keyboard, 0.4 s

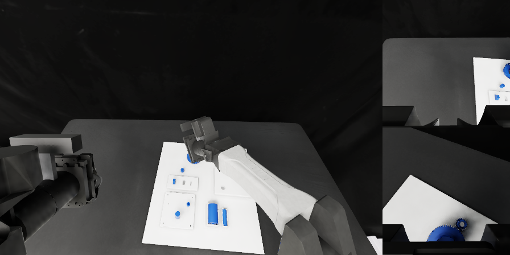R 42 579 324, -28 78 55, 89 1 45, 30. L -222 397 144, -2 64 76, 100 0 3, 27. Camera 632, 3 77 63, 100 -4 0

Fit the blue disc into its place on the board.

R> a1 f4 w2 k1 x11 L> x1
